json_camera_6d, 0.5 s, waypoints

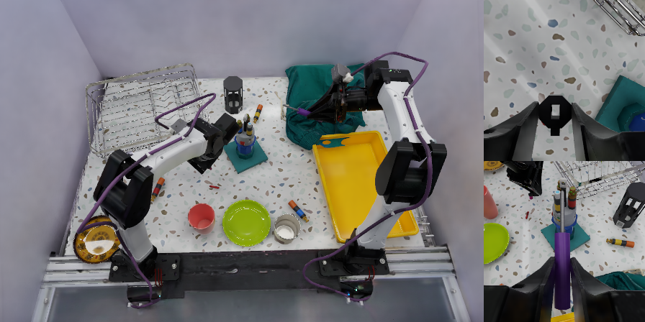R 192 -138 876, -97 2 24, 10 -86 49, 17. L -126 3 994, -39 7 92, 58 -75 31, 34. Camera 961, 0 -49 -87
{"right": {"position": [0.192, -0.138, 0.876], "rotation": [-0.217, -0.503, -0.837, 0.101, -0.864, 0.493], "gripper": 0.017}, "left": {"position": [-0.126, 0.003, 0.994], "rotation": [-0.711, -0.656, -0.252, 0.584, -0.751, 0.308], "gripper": 0.034}}

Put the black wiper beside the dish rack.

{"right": {"position": [0.192, -0.138, 0.876], "rotation": [-0.215, -0.503, -0.837, 0.101, -0.864, 0.494], "gripper": 0.000}, "left": {"position": [-0.155, 0.032, 1.038], "rotation": [-0.735, -0.585, -0.343, 0.447, -0.798, 0.403], "gripper": 0.000}}
